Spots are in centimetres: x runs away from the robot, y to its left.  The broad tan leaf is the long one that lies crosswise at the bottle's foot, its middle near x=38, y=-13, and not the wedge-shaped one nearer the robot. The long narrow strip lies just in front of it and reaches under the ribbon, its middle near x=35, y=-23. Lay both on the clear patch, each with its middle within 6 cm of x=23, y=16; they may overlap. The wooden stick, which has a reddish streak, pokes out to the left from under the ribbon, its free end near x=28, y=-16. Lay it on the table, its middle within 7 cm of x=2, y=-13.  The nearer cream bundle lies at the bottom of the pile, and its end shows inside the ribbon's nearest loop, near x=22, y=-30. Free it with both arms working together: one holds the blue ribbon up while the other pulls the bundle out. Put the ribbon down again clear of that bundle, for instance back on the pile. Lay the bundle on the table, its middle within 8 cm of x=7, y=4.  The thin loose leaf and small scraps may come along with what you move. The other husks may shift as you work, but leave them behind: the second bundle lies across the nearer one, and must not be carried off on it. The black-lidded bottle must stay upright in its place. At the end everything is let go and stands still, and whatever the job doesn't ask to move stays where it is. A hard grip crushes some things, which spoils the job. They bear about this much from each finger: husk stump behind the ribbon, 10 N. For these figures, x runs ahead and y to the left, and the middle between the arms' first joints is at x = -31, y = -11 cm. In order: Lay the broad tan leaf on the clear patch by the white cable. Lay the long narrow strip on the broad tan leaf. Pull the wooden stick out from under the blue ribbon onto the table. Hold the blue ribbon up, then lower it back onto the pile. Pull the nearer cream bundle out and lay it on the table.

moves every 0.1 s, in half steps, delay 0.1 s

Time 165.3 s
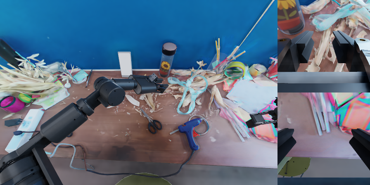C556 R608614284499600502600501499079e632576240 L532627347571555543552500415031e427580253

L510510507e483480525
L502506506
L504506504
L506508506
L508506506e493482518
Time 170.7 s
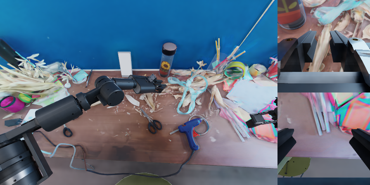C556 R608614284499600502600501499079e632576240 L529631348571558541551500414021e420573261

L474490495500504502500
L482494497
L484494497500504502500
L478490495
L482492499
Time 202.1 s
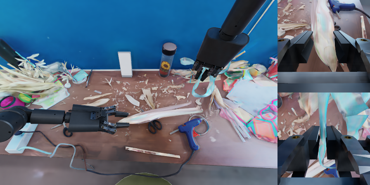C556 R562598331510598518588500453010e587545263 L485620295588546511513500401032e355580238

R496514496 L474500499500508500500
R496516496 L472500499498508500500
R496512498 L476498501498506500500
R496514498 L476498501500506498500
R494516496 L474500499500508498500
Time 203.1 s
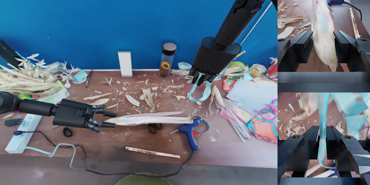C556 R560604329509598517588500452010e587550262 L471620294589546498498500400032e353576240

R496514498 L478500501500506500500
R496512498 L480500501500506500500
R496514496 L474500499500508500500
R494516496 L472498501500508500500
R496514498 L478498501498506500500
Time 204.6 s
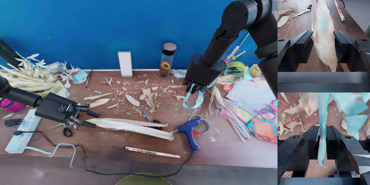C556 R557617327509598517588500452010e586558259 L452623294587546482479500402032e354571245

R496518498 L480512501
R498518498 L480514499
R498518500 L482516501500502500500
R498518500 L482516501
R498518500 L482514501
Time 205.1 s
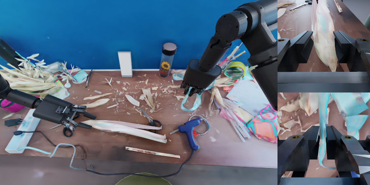C556 R556622327509598518588500452010e586560258 L446627294586547480478500403032e355571245

R498518500 L482516501500502500500
R498516500e508502500 L482516499
R498516500e508502500 L486516499
R500518500 L488518501
R500518500 L494516500
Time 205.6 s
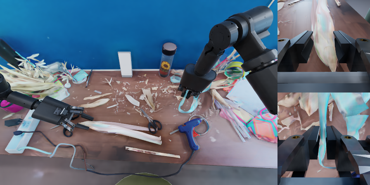C556 R554626327509598518588501453010e586561257 L442631294586546479477500403032e356572246

R498518498 L498514500
R498510500500500500521 L500508500500502500520
R500502500500500500521 L500504500500502500520e510504505
R500500500500500500516 L500500502500500500515
hold
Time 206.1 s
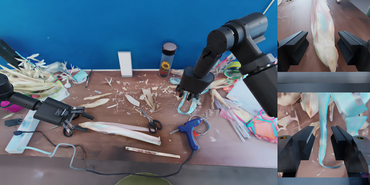C556 R554629327509598517588501452028e586562257 L441633294586546479476500403049e358572247

hold
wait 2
R500482500 L496486502
R500464500 L492470502
R500452502 L488458505
R500448500 L486450507
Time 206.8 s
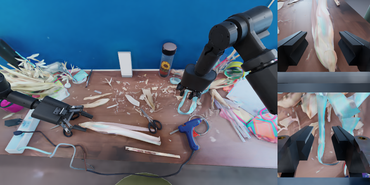C556 R555625326510598517588500452029e586561257 L441629295586546478476500403050e356571247

R504440492500500500515 L483442511500500500510
R507436486500500500515 L481438513500500500510
R507434484500500500528 L481438513500500500515
R509434482500500500520 L483442511500500500510
R507448486500500500522 L486454509502500500510
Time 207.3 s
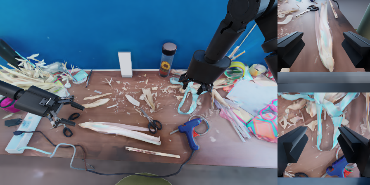C556 R556609323510598517588500453053e587555260 L436614297586546478476500403062e352565248

R505462490502500500512 L490466506502500500506
R502482494502500500507 L494484504
R500496498 L498496502
hold
hold
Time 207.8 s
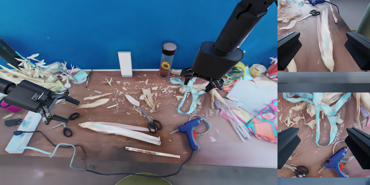C556 R557602322510598518588500453069e588553261 L434608298586546479476501403068e351562248

hold
hold
hold
hold
hold
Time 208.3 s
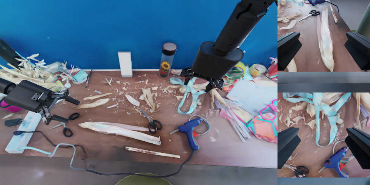C556 R557602322510598518588500453069e588553261 L434608298586546479476501403068e351562248

hold
hold
hold
hold
hold
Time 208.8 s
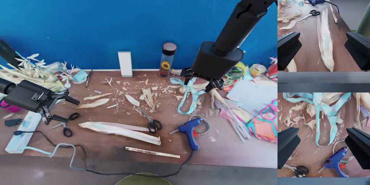C556 R557602322510598518588500453069e588553261 L434608298586546479476501403068e351562248

done
